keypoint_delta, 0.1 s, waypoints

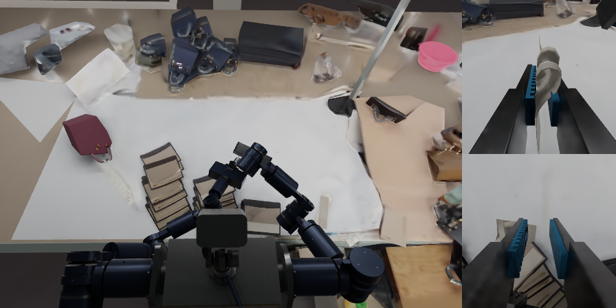R 105 1117 709, -5 90 44, 91 23 -35, 20. L 55 1165 725, 38 34 86, 91 1 -41, 8. Camera 1350, 2 84 55, 100 -2 0

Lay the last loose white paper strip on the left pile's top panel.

R575541503493519458507513462 L481500507474501514487501503
